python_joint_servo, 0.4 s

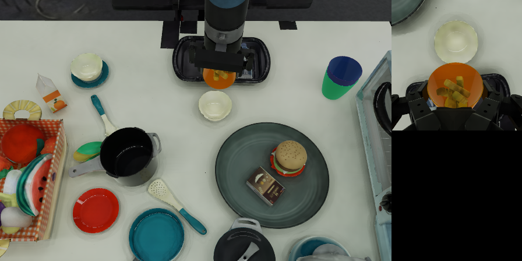R joints -198 -83 126 -126 -91 -8, 427 -1 101, -12 1 -99, -16 -99 1, 73. Camera 924 -56 743, -47 0 -88, 0 100 0
arm.servo_j([-3.449, -1.452, 2.204, -2.203, -1.593, -0.142])
arm.gripper.move(0.073)

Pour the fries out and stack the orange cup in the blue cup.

arm.servo_j([-3.426, -1.261, 1.967, -1.856, -1.625, -0.111])
arm.gripper.move(0.033)
